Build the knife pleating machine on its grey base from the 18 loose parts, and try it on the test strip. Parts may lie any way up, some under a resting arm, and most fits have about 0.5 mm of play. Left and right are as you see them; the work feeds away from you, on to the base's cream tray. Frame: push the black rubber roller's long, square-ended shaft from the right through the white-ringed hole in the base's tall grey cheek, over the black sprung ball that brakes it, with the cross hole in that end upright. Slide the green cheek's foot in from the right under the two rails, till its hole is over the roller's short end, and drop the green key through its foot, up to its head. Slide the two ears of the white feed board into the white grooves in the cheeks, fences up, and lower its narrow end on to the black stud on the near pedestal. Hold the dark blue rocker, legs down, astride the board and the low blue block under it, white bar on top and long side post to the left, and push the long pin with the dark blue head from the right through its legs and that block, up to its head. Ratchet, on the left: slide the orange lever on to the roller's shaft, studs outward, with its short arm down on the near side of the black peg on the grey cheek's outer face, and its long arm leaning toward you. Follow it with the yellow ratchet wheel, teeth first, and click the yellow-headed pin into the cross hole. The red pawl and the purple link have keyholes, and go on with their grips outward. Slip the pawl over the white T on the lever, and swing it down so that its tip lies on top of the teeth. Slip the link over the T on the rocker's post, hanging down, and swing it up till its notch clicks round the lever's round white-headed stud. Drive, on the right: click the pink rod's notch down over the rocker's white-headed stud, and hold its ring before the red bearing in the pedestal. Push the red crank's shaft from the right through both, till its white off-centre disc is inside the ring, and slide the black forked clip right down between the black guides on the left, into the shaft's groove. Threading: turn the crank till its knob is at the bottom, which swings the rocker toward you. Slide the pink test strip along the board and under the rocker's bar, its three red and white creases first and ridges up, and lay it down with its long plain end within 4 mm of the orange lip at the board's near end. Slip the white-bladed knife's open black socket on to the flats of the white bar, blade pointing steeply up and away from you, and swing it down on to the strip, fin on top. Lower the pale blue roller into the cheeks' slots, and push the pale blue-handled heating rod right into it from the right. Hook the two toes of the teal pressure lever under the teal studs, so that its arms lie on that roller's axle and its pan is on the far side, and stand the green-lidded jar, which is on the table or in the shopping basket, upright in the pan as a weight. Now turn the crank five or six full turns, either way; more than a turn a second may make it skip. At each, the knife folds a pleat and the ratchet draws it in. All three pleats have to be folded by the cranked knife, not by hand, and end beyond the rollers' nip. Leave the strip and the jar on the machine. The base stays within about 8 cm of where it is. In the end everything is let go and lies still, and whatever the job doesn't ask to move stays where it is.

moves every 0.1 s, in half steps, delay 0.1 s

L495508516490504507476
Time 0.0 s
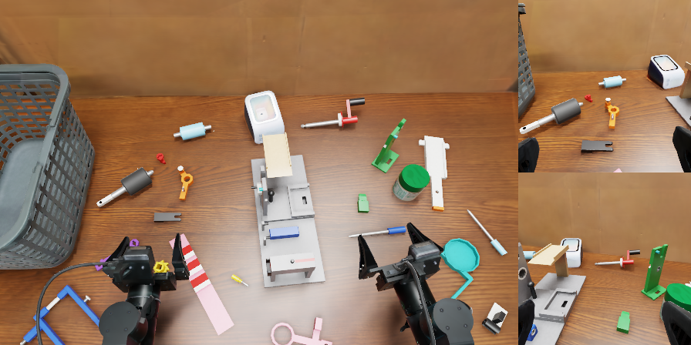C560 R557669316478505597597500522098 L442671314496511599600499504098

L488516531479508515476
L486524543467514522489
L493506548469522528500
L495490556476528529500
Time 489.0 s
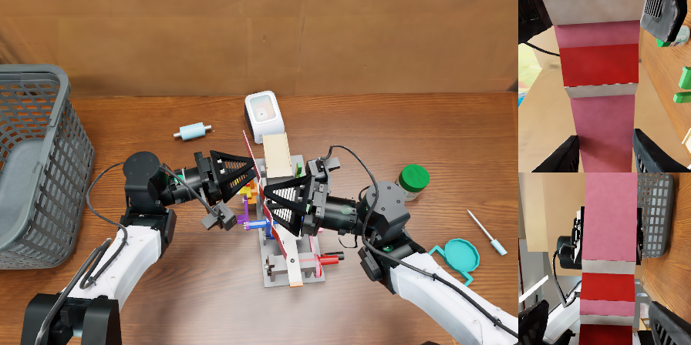C560 R497644321402500520500600502080 L493645339596499529501600500039

R500512496
R500512496
R500512496
R500512496
R500512496
R500512496
R500510496
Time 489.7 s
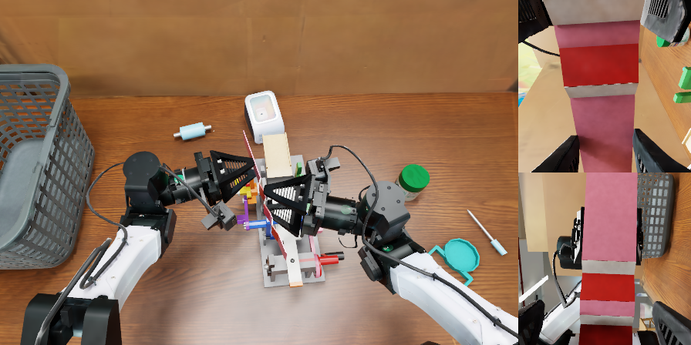C560 R497645321402500520500600502083 L493645339596499529501600501039

R500508498
hold
hold
hold
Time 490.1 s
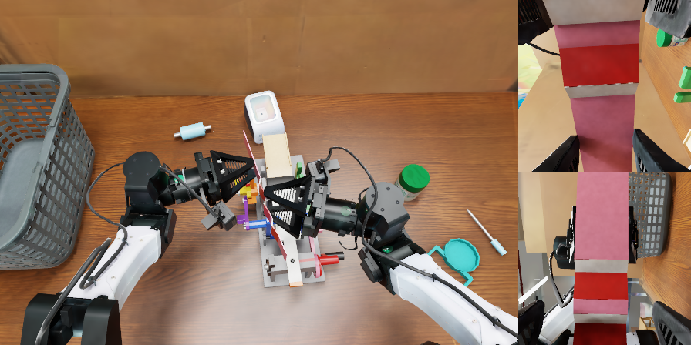C560 R498646321402501520501600501083 L493645339596499528501600501039

hold
R516500497
R532500492
R549498487
R555488483
R547484481504496502500
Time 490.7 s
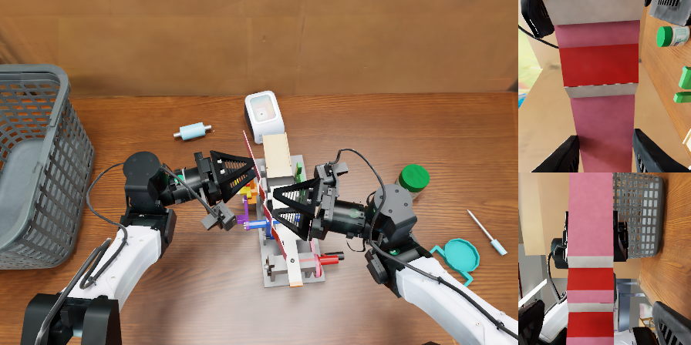C560 R504648321402501522501600500083 L493645339596499528501600501039

R539488480502494502500
R531490480502494502500
R527490483
R523488485
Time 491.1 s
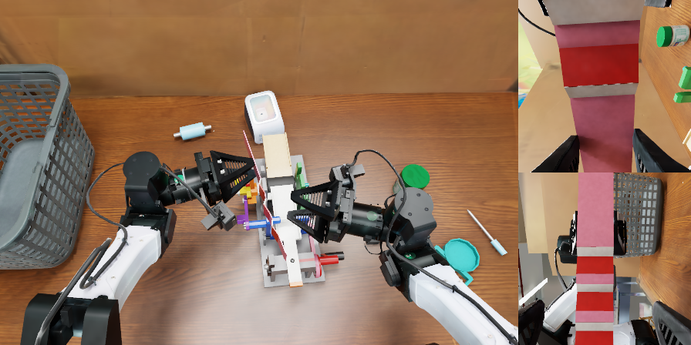C560 R510647320402501521501600500083 L493645339596499528501600501039

R521488487
R519488487
R519490487
R519490489
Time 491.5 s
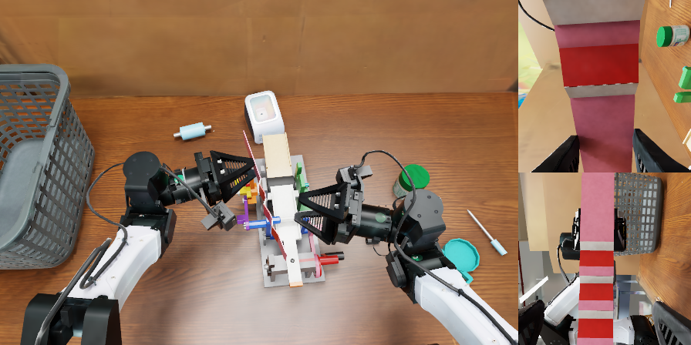C560 R513647319402501520501600501083 L493645339596499528501600501039

R514490491
R508490492
R504490492
R504490494
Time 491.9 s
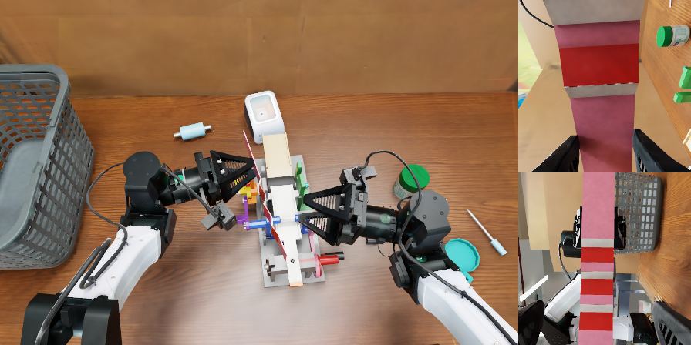C560 R514647318402501520501600501083 L493645339596499528501600501039

R504490496
R504490496
R504492496
R502494498
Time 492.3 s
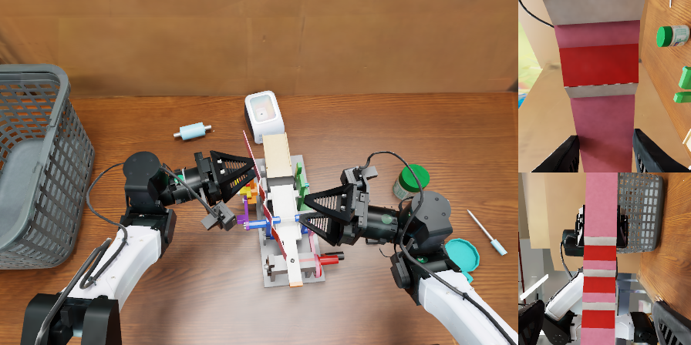C560 R514646318402500519500600502083 L493645339596499528501600501039

hold
hold
hold
R519514521496512492500 L500498498488492499490
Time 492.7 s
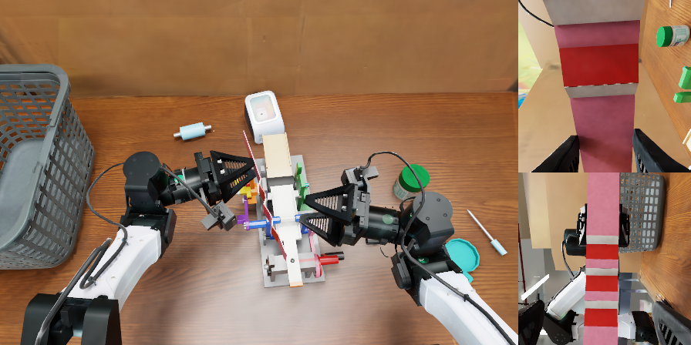C560 R514646317402500519500600501083 L493645339596499528501600501039

R536530544493524484500 L500496496476484495490
R534516544505524486500 L500490496478482495490
R539504548517526479500 L498480498476476493490
R549508553515528475500 L498484500470470494490
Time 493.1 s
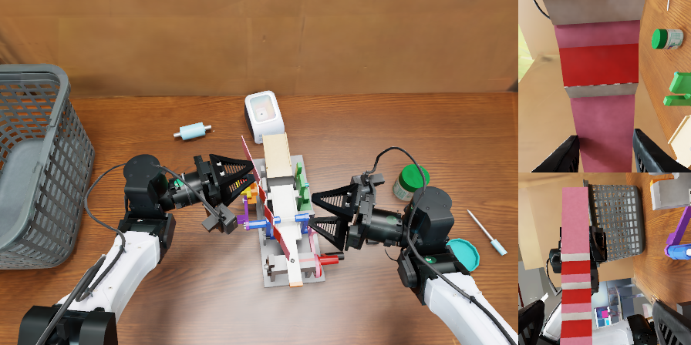C560 R520655321405512528507598484083 L492646338594502534502599489039

R541500546519524477500 L496486504476474493490
R546506542521522473500 L494484506476472493490
R554516535512522467500 L494490506470468492490
R548508531516518471500 L496490504476474493490
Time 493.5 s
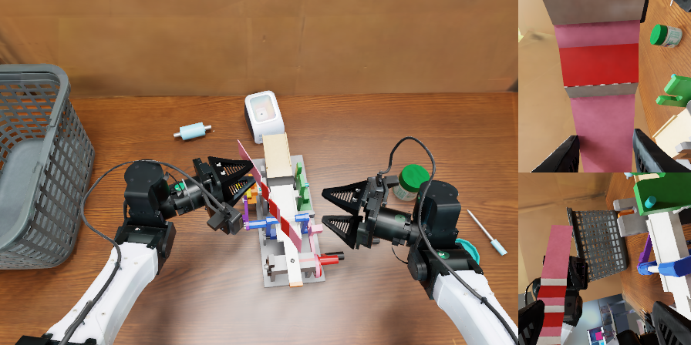C560 R528662325412526539516595474083 L492647337590508544505596473039

R549506523518514467500 L494486506475472491490
R557514513510514463500 L492492506470468492490
R549508511512510467500 L494488504476472493490
R550506503512506463500 L492486504478470493490
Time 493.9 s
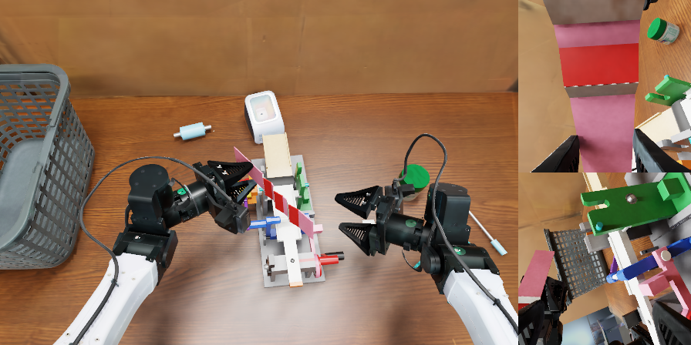C560 R537668325420540544527590466083 L492647337584513553511591460039

R556510491506504462500 L492488504474468491490
R548506495508500466500 L492486504479472491490
R545502488508496466500 L492480504479470491490
R547506471500492464500 L492484502475468491490
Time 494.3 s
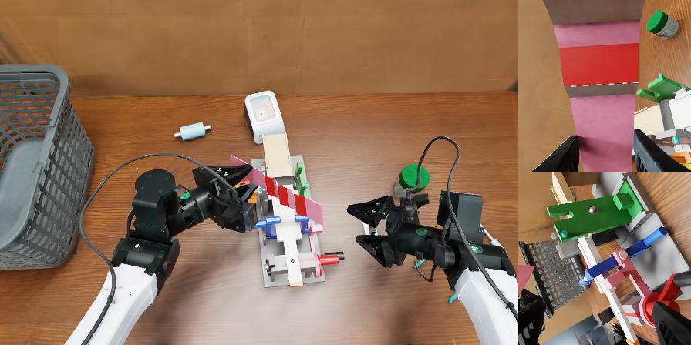C560 R544673319427555542537582456083 L492648336577521560517584449039

R543504474502492468500 L492478502479472491490
R540498470504488468500 L490468505483470491490
R538494456500484470500 L492464502481468489490
R534494456500484472500 L494458502485470489490
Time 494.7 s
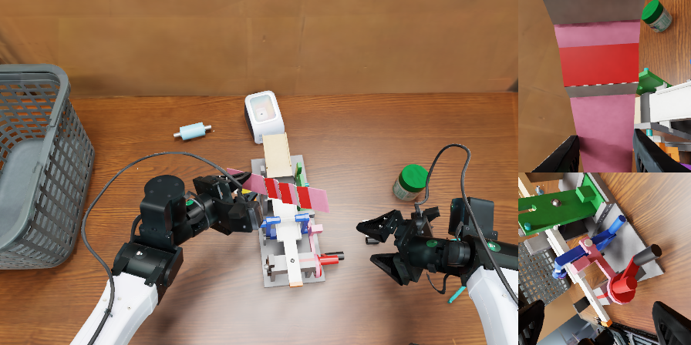C560 R549676308433568531546571446083 L492653333570532564523574437039

R525490485511484477500 L492454502483466489490
R516488505515488483500 L492456498477462489490
R511486513513490489500 L492456492473460487490
R509486514510494493500 L490454493475456485490
